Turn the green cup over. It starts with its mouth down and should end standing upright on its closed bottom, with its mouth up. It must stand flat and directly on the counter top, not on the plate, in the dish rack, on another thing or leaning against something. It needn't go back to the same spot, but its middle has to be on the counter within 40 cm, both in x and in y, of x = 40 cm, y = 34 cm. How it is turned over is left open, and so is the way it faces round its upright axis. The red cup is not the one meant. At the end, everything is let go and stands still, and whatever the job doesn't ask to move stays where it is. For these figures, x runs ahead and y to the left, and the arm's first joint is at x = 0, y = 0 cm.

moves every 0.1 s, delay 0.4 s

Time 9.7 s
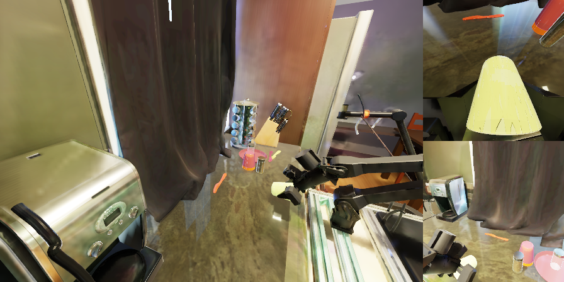C522 R576618389446575538557499582064

R502499499482500474500
R502498499481500471500
R501499499481500471500
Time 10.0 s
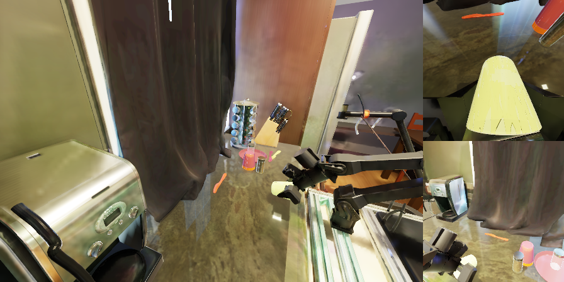C522 R576618389451579535557499582064

R501499500480500471500
R501500500480500471500
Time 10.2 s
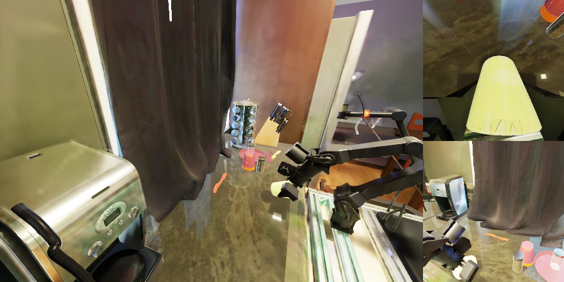C522 R576618388460587529557499582064

R502502499480500471500
R502504499481500472500
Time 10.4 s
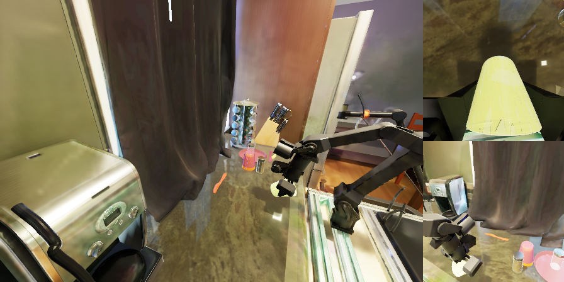C522 R577617388483598512557499582064

R502507499482500474500
R501510499484500476500
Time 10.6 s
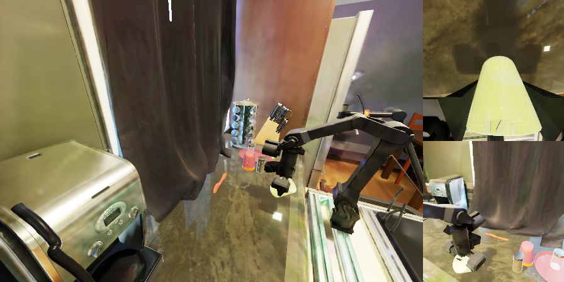C522 R577617388498600502557499582064

R500510499490500485500
R500508499495500493500
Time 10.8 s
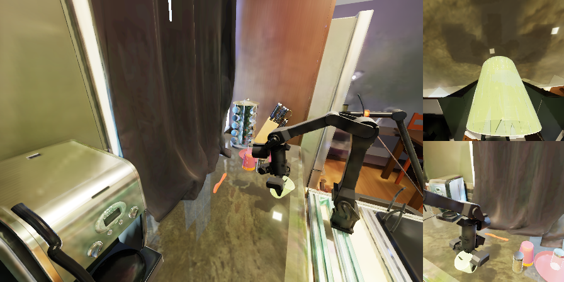C522 R577617388518598488557499582064

R500504501
hold
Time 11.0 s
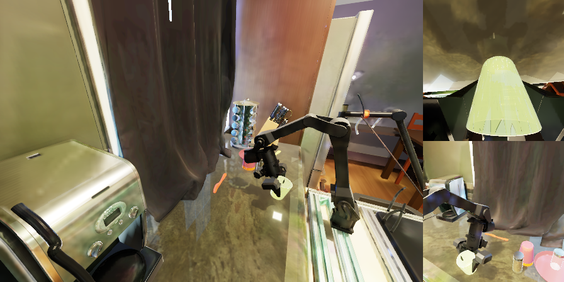C522 R577619388539588473557499582064

hold
hold
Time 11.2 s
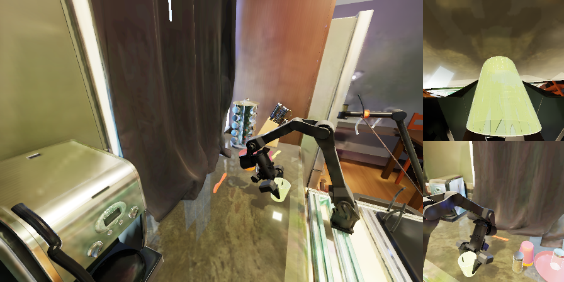C522 R578621388547582468557500582064

hold
R500500500500499500523
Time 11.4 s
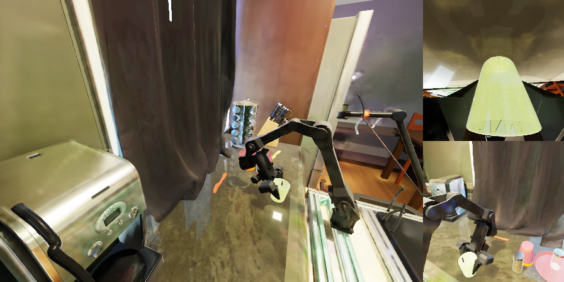C522 R578621388548581467557500582064

R500500500500500500523
R499497501502500503514
R497493502503500505500
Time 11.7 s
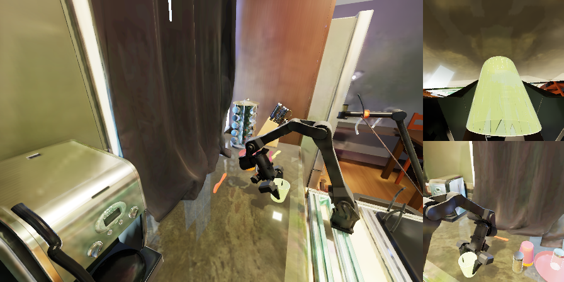C522 R578621388548581467557500582064

R492483505507500511500
R487474508510500515500
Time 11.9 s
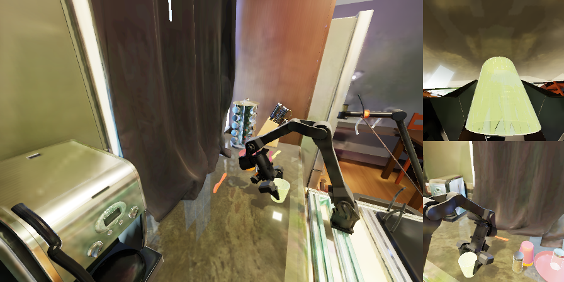C522 R578622388548581467557500582081

R484468510512500517500
R483466511512500517500
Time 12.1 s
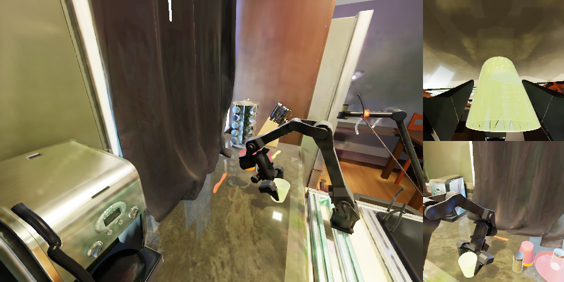C522 R577621388546583468557500582087

R486469510510500514500
R489472507508500512500
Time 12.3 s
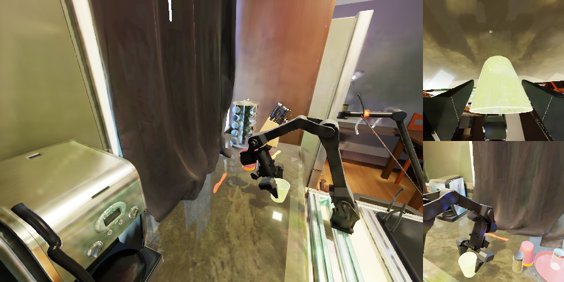C522 R575617389539588473557500582087

R494484504504500507500
R498494501
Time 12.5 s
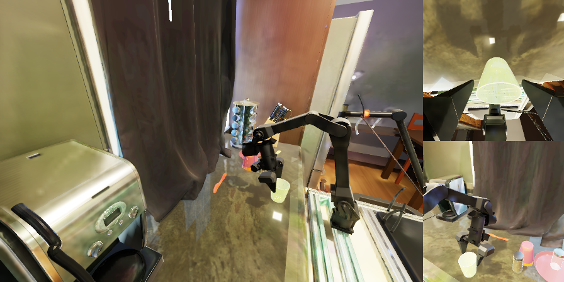C522 R573613391531592479557500582087

hold
hold
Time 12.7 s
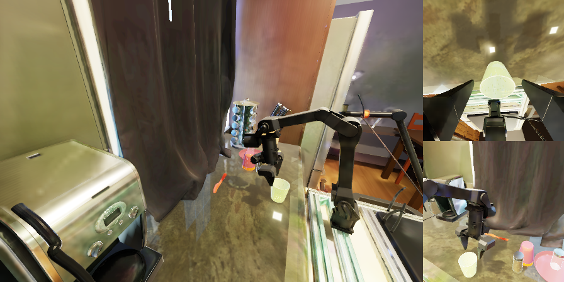C522 R569605394519597487557500582087

hold
hold
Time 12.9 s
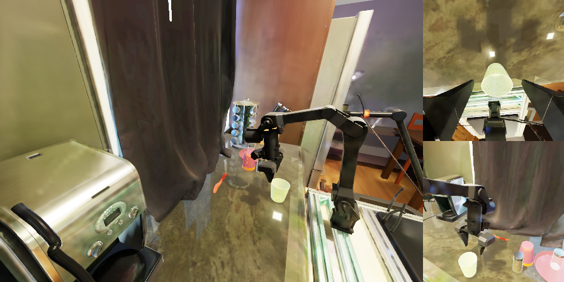C522 R568602394515598490557500582087

hold
hold
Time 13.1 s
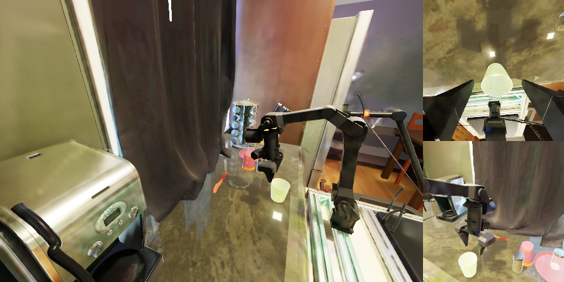C522 R568602394515598490557500582087

hold
hold
